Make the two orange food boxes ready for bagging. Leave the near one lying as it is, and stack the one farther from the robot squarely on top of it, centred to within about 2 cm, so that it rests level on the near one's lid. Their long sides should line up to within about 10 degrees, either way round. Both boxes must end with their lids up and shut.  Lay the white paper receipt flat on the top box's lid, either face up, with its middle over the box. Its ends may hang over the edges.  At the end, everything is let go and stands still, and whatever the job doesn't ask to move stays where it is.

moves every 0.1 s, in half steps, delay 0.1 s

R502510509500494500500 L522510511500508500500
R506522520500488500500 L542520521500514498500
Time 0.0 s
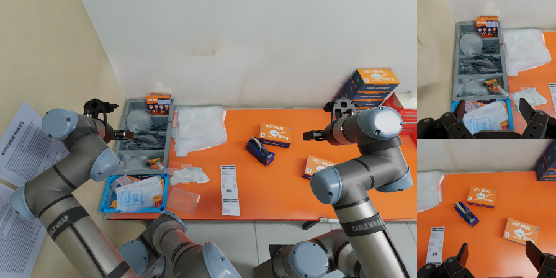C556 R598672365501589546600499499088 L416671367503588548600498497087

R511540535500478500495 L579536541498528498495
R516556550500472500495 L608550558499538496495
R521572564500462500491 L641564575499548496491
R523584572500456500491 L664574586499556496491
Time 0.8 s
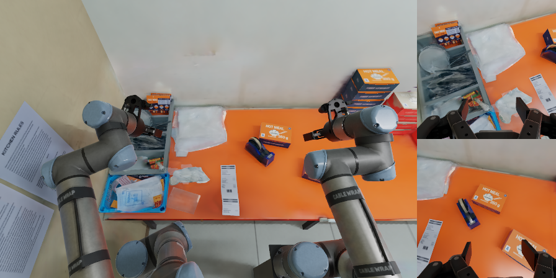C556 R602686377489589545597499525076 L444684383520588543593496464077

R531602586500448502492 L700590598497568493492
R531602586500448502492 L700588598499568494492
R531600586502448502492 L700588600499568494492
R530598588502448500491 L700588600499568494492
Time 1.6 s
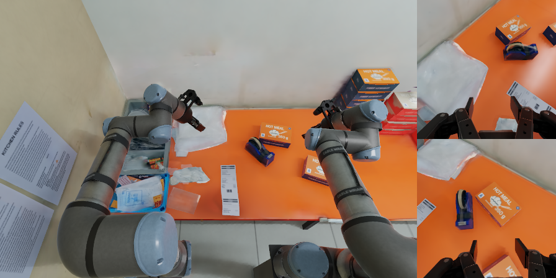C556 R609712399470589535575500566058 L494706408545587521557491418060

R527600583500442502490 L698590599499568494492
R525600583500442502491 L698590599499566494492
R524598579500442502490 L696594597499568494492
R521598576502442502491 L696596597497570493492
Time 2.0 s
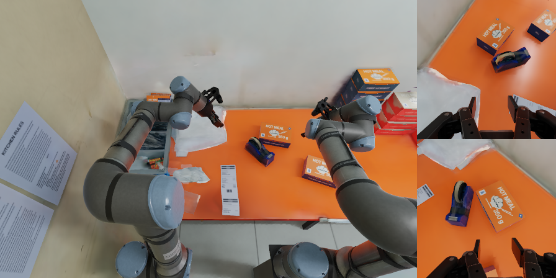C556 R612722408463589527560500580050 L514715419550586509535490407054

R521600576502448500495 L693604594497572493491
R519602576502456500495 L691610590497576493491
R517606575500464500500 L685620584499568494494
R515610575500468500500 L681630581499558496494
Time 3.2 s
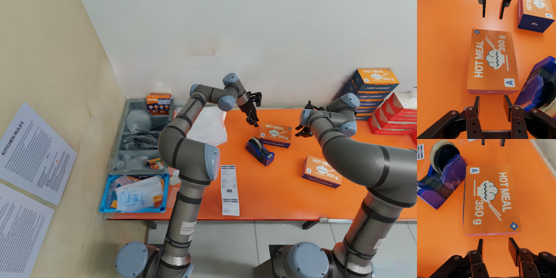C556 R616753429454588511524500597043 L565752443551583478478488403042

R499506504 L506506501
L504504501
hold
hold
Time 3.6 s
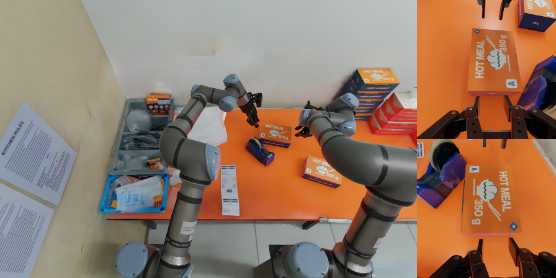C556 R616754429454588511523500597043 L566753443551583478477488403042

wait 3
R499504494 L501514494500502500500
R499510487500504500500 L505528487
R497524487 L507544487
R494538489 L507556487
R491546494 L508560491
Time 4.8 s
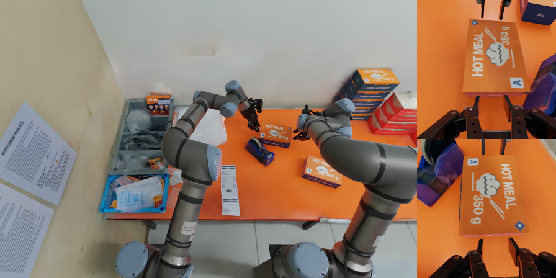C556 R615761429455588512525500597043 L568762441551583477476488404042

R484522501 L515522495
R486514499 L511514494
R488508499 L511508494
R490506500 L509504494
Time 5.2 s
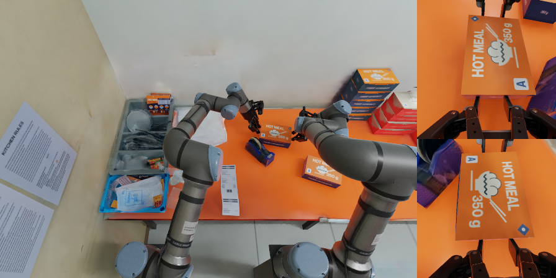C556 R613763429455589512525499597043 L569765441551583478476488404042

R492502498 L507502495
R492490498 L507490495
R492480498 L507478495
R492452498 L507452495
R492424498 L507424495
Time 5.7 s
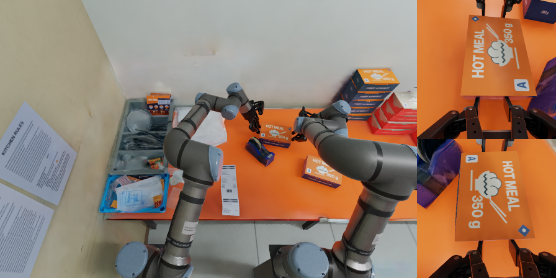C556 R613763429455589511525500597043 L570765441551583477477488404042

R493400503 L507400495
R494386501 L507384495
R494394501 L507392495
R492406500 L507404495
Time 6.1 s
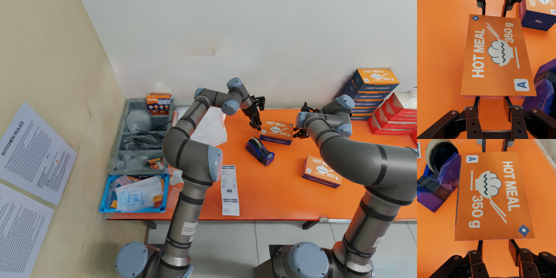C556 R612754429455589511525500597043 L570755441551583477477488404042

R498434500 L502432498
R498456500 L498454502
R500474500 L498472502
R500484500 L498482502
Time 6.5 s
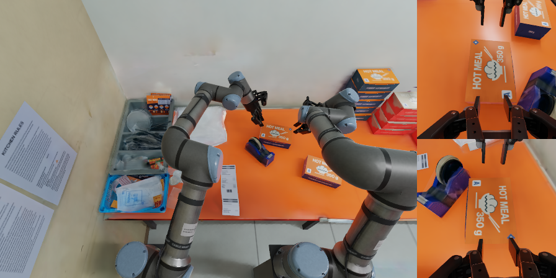C556 R612745429455589511525500597043 L571747440551583477476488404042

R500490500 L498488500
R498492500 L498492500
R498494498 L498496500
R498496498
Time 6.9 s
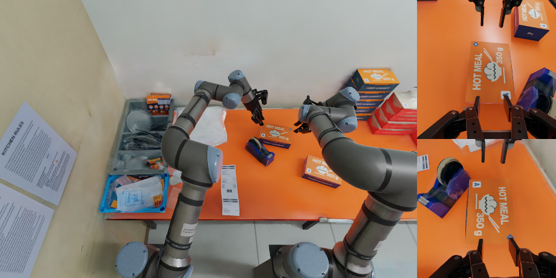C556 R612744429455588511525500597043 L571745440551583477476488404042

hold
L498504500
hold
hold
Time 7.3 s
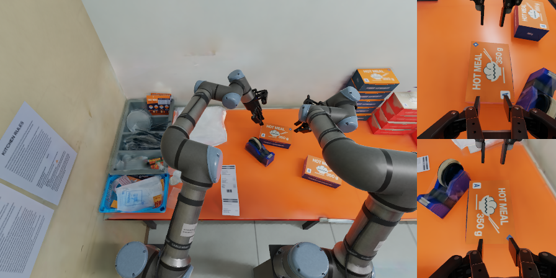C556 R612743429455588511525500597043 L570745440551583477476488404042

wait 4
R511514498500502500500 L497514505500504500500
R522528494500506500500 L494528509500508500500
R528552492500506500500 L486552509500508502500
R531572490 L479574510500506502500
R524588493 L484588507
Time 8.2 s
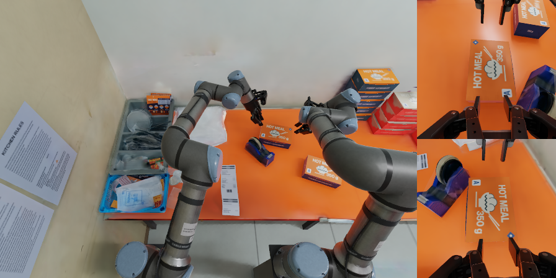C556 R614747428455588513526500596043 L569748441550583476474488404042

R515598495 L489598504
R505592497 L498594500
R496584499 L504586499
R489566502 L511568496
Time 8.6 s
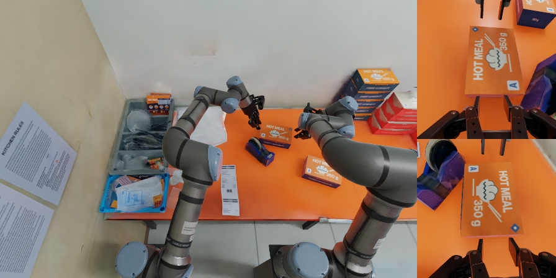C556 R615758428455588513527500596043 L568759442550583476473488404042

R485552503 L518554494
R483536504 L518538492
R485524503 L518528492
R487516503 L516518493
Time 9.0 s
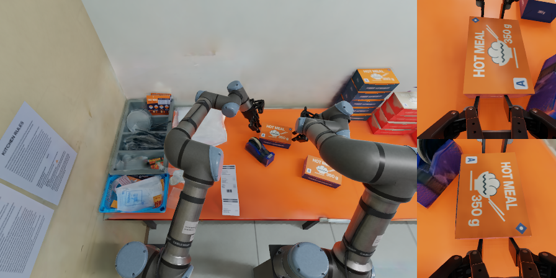C556 R614763428455588513527500596043 L570764442550583476473488404042

R487510503 L516514493
R489508502 L514510493
R491506502 L512506492
R492504500 L512506492
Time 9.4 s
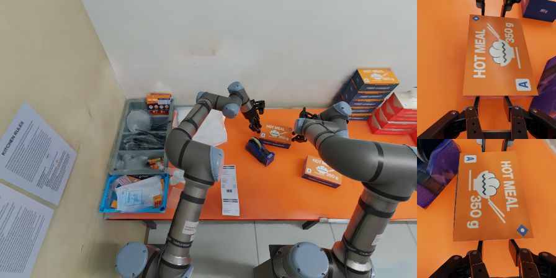C556 R613764429455589513528499596043 L570765442549584476474488404042

R492504500 L510504492
R492504500 L510504492
R492504500 L510504492
R492504500 L510504492
R492504500 L510504492
R492504500 L510504492
R492502500 L510504492
R492502500 L510504492
R492502500 L510504492
R492502500 L510504492
R492498500 L510500492
R494492501 L510494492
R494478501 L510480492
R494464501 L510464492
R493438503 L510442492
R495420503 L511420494
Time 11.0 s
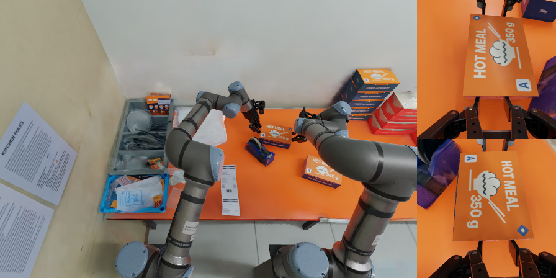C556 R613763428455589512528500596043 L570764442549584476474488404042

R495408503 L511408494
R495400503 L511400494
R495406503 L509406494
R495414503 L509414494
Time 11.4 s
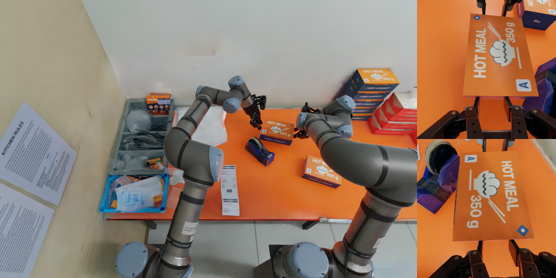C556 R613752428455589512528500596043 L570753442549584476474488404042

R495436503 L510436492
R495456503 L510458492
R495474503 L509474494
R495484503 L509484494
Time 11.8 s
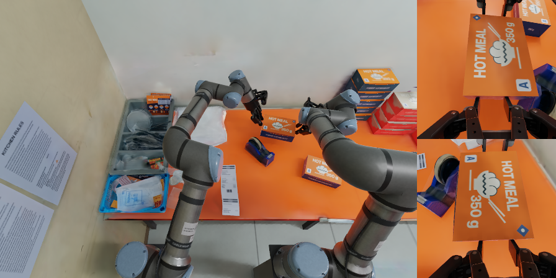C556 R613746428455589512528500596043 L570747442549584476474488404042

R495490503 L509490494
R495492503 L509492494
R495492503 L509492494
R495492503 L509492494
R495492503 L509492494
R495492503 L511494494
R495494503 L511494494
R495494503 L511494494
R495494503 L509494494
R495494503 L509496494
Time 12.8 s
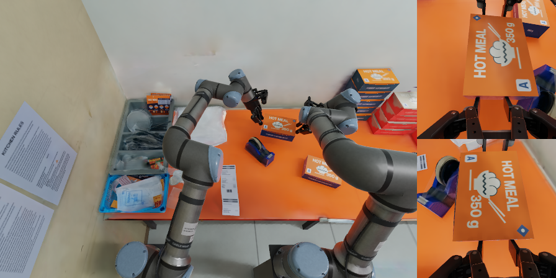C556 R613745428455589512528500596043 L570746442549584476474488404042

R495494503 L510496492
R506494489 L523496480
R518494475 L534496466498504498500
R539494449500502502500 L555496442
R557496426 L574496424498506498500
R578496402500506502500 L595496400498506498500
R592496383500506502500 L611496383500508498500
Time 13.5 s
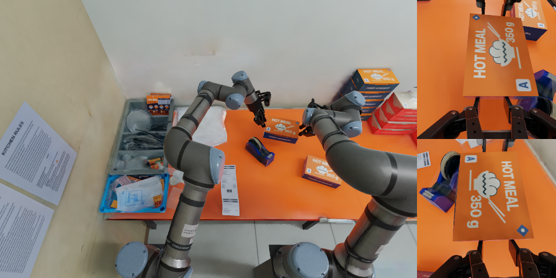C556 R617745423456589513528500596043 L575746437549584475473487405042

R603498371502506502500 L622496370500508498500
R609498362502506500500 L627496363500508498500
R612498358502506500500 L630496360500508498500
R612498356502508500500 L631496356500508498500
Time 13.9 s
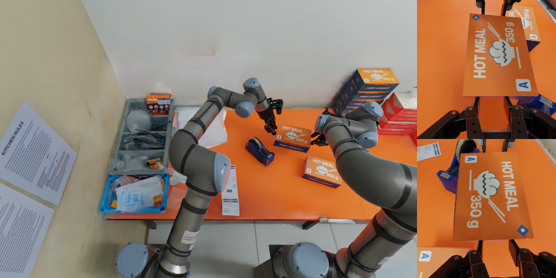C556 R630745408456589514531500595043 L588746423548584474470488405042

R615498355500508500500 L633496356500508498500
R615498355500508502500 L633496355498508498500
R612498356500506502500 L631496356498508500500
R612498358500506502500 L630496358498508500500
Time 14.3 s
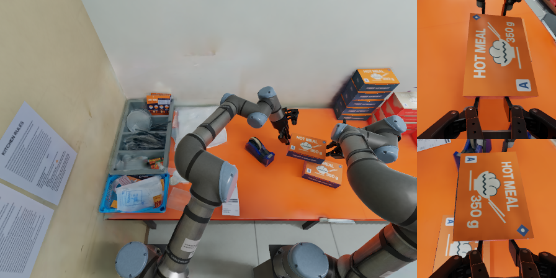C556 R646745389456589516534500594043 L604747405548584472467488406042

R598504374 L615500371500508500500
R585510389500504500500 L604508387500506498500
R565516416 L580516411
R546522436 L564522430
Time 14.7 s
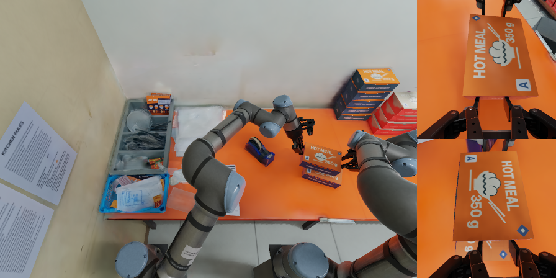C556 R657745376457589516536500593043 L615746393547584471465488407042

R530522457 L546524448
R518522471 L533524460
R510518482 L522518472
R504514489 L516514481
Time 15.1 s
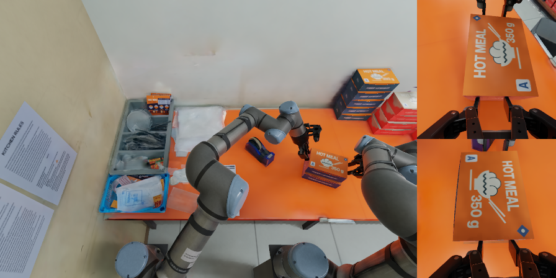C556 R662748369457589517536500593043 L621749387547583471465488407042

R506508491 L507508487
R510504492 L498504491
R514502493 L491502496
R520498492 L485498501
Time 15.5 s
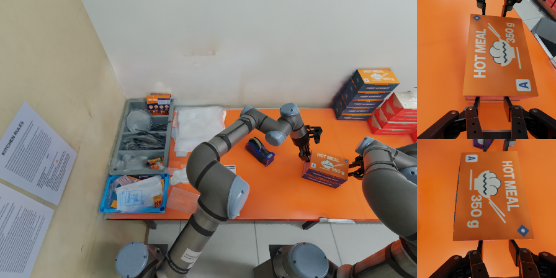C556 R663749368457589517536500593043 L621751386547583471464488407042

R524492493 L480490506
R526488491 L476486509
R522490492 L480488506
R516492493 L485490503
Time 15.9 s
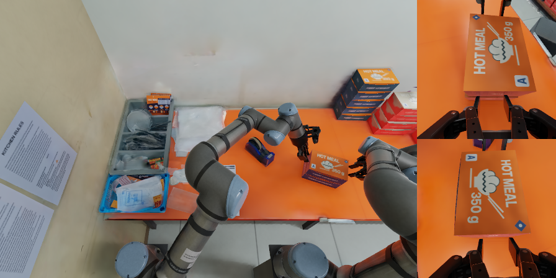C556 R665748367457589517536500593043 L619750386547583471464488407042

R511496496 L491492502
R507498497 L496496501
R504500499
hold
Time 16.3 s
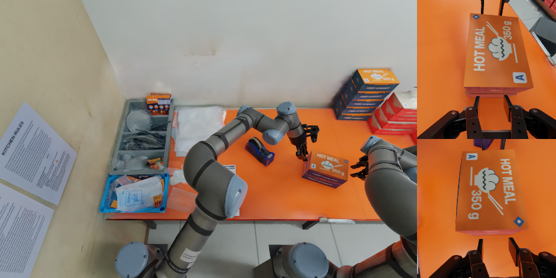C556 R666747367457589517536500593043 L618749387547583471464488407042

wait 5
R484478497498508500500 L480474506
R471456494497514497500 L461450510
R441426489491526494493 L419424514
R413404486488536491494 L384406514
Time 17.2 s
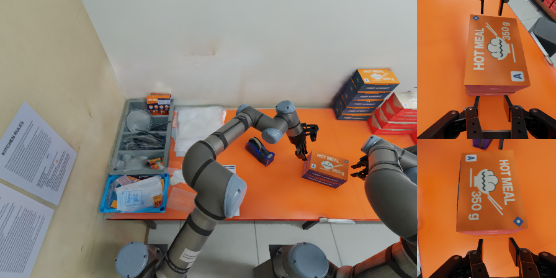C556 R666745366457589517539501592043 L616746387547583471464488408042

R373410483484544488494 L345410508502498498500
R340422482482546488490 L318420498503496497500
R315446483482548488500 L300434490503494495500
R299468484484548488500 L291446484503494495500
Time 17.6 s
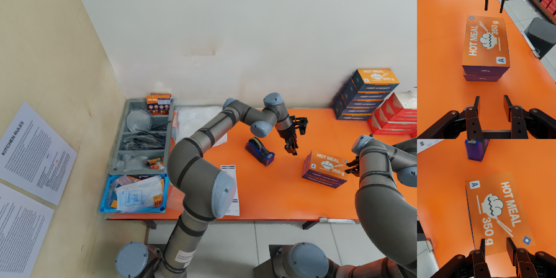C556 R649734365465592518555505583037 L596735388548583472465489407042

R291484484484546488500 L286454479506494493500
R287494483484546488500 L282458476506494493500
R284498485484546488500 L282460476506494493500
R284500485484546488500 L280462476505494495500
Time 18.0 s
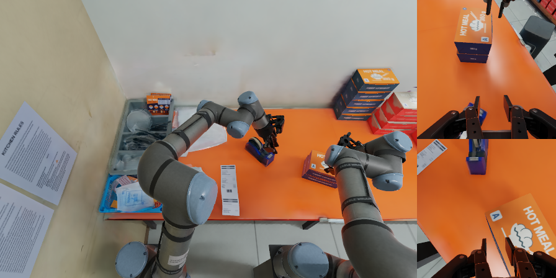C556 R624732363473595517571508570033 L571729386551582475467492406042

R284502485486546489500 L280462476505494495500
R285502483486546489500 L281462474503496495500
R285502483486546487500 L281462474503496495500
R285502483486546489500 L283462474503496495500
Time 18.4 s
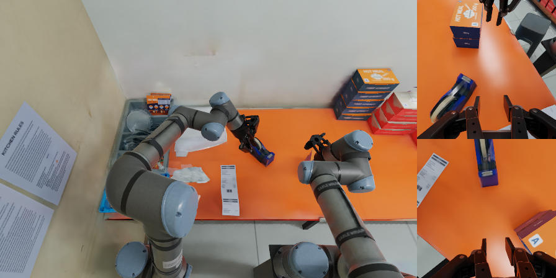C556 R598732362481597515583508555033 L544724384553581477469494405042

R285502483484546488500 L283462474504494493500
R283502482484546488500 L283462474504494493500
R285512483484546488500 L283462474506494493500
R285522483483548486500 L283462474505494495500
